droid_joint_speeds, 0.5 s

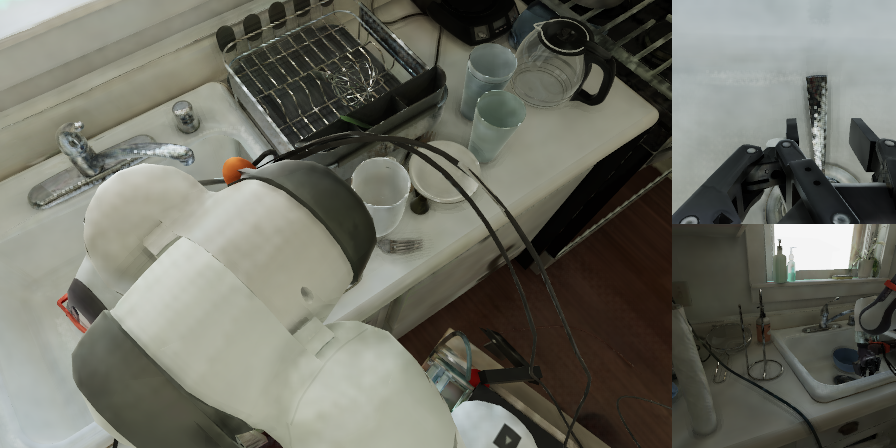R joints -3 28 2 -128 5 143 10, 469 0 -107, -24 7 -97, 26 97 0, 39. Camera 106 34 816, 28 -36 -89, -78 -63 0

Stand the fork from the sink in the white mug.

[0.00, 0.00, 0.00, 0.00, 0.00, 0.00, 0.01, 0.52]
